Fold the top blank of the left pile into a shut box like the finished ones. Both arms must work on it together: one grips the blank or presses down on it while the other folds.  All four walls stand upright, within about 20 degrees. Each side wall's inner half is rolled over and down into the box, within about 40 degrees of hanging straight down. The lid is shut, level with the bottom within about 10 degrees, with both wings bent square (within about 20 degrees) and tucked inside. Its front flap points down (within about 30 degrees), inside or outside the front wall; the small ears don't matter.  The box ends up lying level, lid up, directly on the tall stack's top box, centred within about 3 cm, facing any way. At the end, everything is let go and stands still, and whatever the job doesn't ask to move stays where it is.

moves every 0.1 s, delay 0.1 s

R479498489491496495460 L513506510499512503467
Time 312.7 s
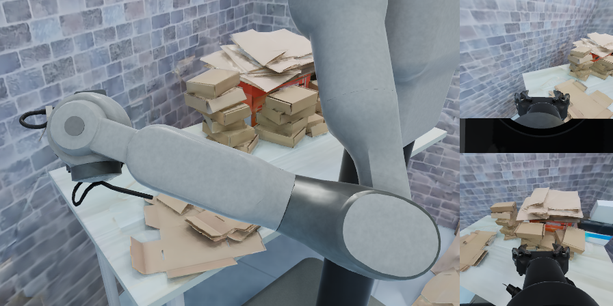C529 R591598534433561542555503584090e699525439 L442595409474559577595500532089e542570331

R458496478481492490460 L527513520498524507467
R440484477481487491460e514479637 L532518523498528507476e480477475
R439484479482486491460e498440668 L532519523498528506494e473473472
R441496468478484487460e468428676 L533520521496528506500
R436499461475483485463e436439667 L534519522497528507500
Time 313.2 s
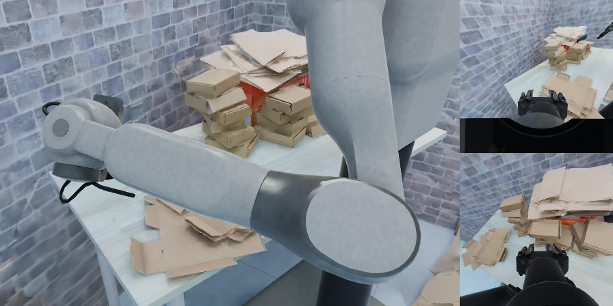C529 R571596524441580510548526584023e696519481 L457602421505560580598514483057e532562323

R435505452478485487478e422468638 L533517523498528507500e460477487
R433513440480488490493e416497609 L532517524498528507500e452472487
R447520439489493495500e430510572 L533519521497529507500
R464524446495498497500 L533519522497529507500
R474527442496500497500 L532517523497528507500e445480508
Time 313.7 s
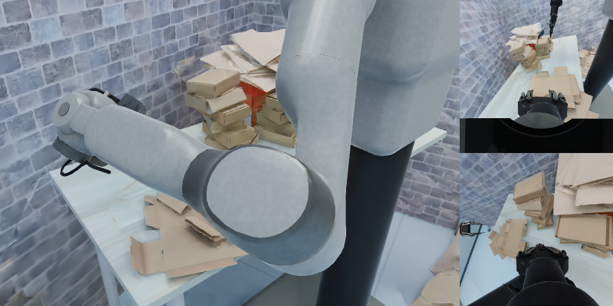C529 R546602502452586484545540580000e667511528 L473610433535566567573525437057e510554322

R475527443497501498500 L532516523498528507500e441476512
R476527440496500498500 L533517521497529508500
R476528440496500498500 L532517522497529508500
R476528442497501498500 L532515524498529507500
R476528442497501497500 L531515524498529507500e467515544
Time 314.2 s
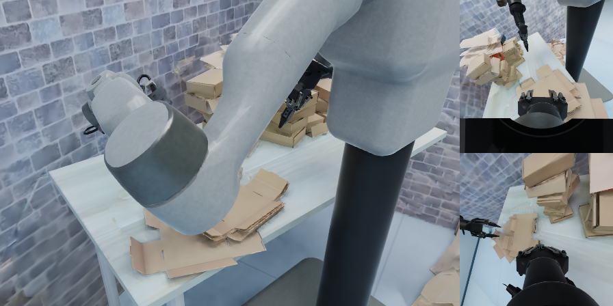C529 R533615478453587484551542575000e638522540 L489618444553575540528529408057e487552334

R475527441496500498500e426537501 L531515526499528507500e472519548
R474527441496501499500 L530515524499529508500
R475528444497501498500 L532515525499529508500
R475527442497501498500 L531514527499528507500e482516559
R474526444497502498500 L531514526498528507500e471498562
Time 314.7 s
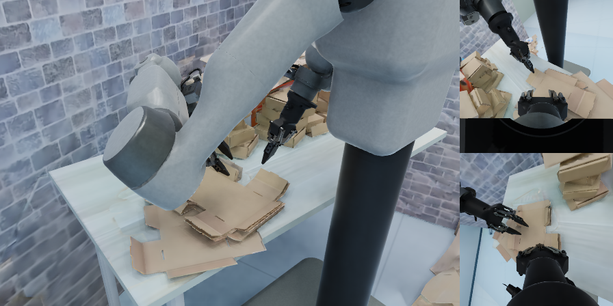C529 R520629453455587482556543570000e606541536 L506626457555583509474527407057e477562362

R474525443497502499500 L528516523497529509500
R473525444497503499500 L530516523498529508500
R474526444497502498500 L529516523498529508500
R484515464 L515510512498517505500e489487545
R494504485 L503504503499505502500e494492515
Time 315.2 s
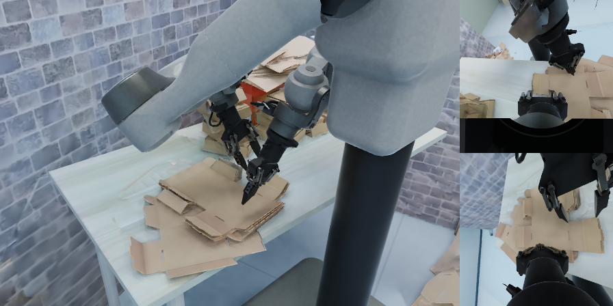C529 R508641429456588481560545566000e586556522 L520633468542589483432519429057e467560390

L495502498
L499501500
hold
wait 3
R498507499 L505506507
R497515498501501501500 L509512513
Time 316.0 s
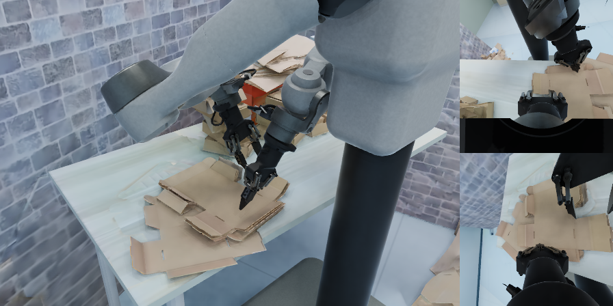C529 R508642429456588481561545566000e584558520 L519634469541589483432518428057e466558394

R498515498 L509517509e499497515
R502513497 L503521502e495492510
R500510499e510511495 L494514495
R501511499e511512495 L492505492
R502508500 L492498492e487483496
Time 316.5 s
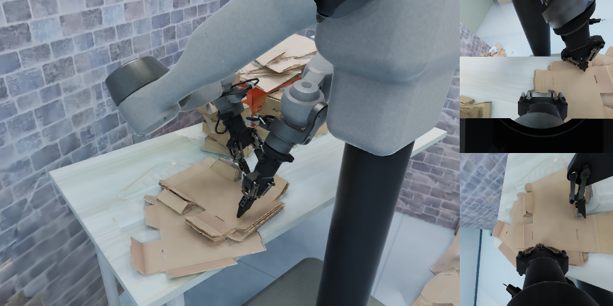C529 R507647428455587482560545566000e585561518 L521641470542589483433518428057e466557398

R501503501 L493495492e485478498
L494496494
L496499494
Re508506498 L497499494e491484500
Re509507498 L496499494e489480502
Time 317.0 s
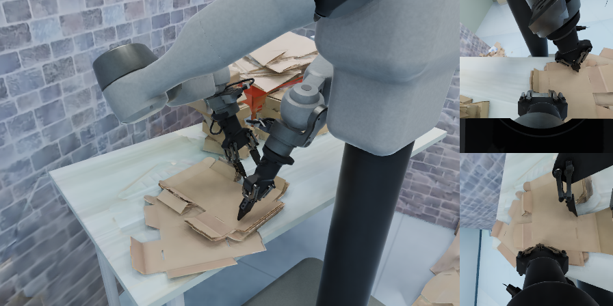C529 R507648428455587482560545566000e586563517 L518640467542589483433518428057e462551396

L494499494
L498499496
L500501497
L500503498e495489504
Re508506497 L499504497e494488504
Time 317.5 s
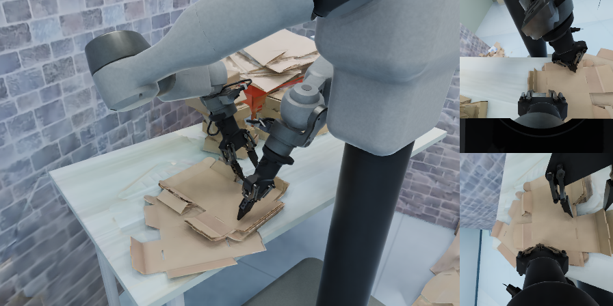C529 R507648428455587482560545566000e588564516 L517640466542589483433518428057e459546397

Re509507497 L496503496
L498502498
hold
hold
hold
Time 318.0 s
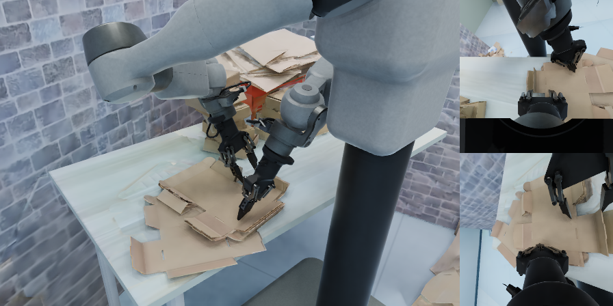C529 R507648428455587482560545566000e590566516 L516641465542589483433518428057e458544398

hold
hold
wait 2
L503499502500500500460
R500502500 L506499504500500500460
L508498506500500500460
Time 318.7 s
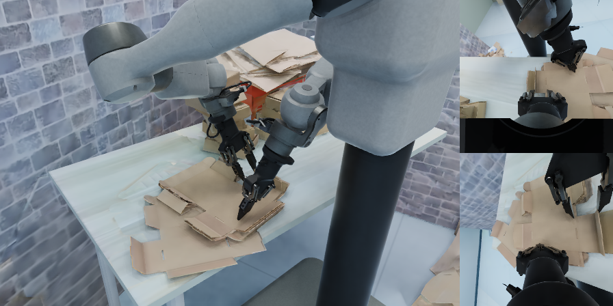C529 R507648428455587482560545566000e590566515 L517641466542589483433518428035e458543398

L507497506500500500474
L506497507500500500488e498493512
Re506505497 L505498506e498492512
Re507506497 L499496500505500496500
L496492497511499490500
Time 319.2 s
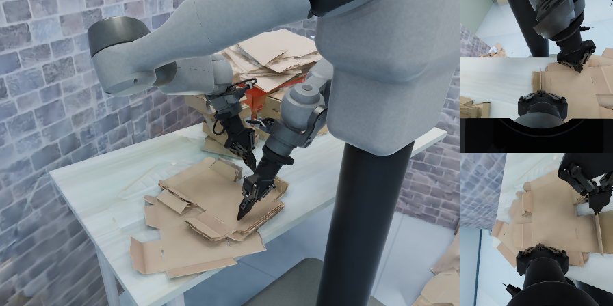C529 R507648428455587482560545566000e591567515 L520640468544589485432522429001e457542398

L494490495513499488500
L495490494513500488500
L495491494513500488500
L495493494512499488500
Re506504498 L494494494512499488500
